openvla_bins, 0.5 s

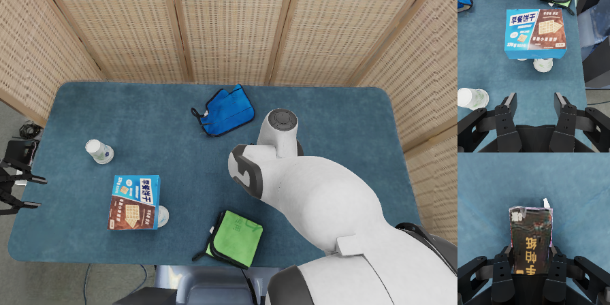R 128 36 893, 0 35 94, 88 44 -17, 41. L -487 101 625, 48 32 81, 0 93 -37, 50. Camera 873, 2 -36 -93

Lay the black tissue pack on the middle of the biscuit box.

128 127 126 129 129 128 75 128 128 128 128 128 128 150
